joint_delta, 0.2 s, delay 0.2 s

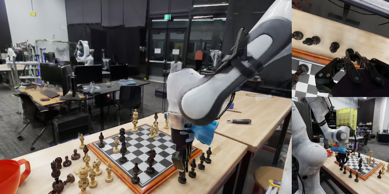R joints 6 -25 6 -167 2 135 -6, 289 56 45, -13 -5 -99, -27 96 -1, 20. Camera 50 477 420, 70 -67 -25, -68 -73 4

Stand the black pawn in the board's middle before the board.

R500493506489519506498480
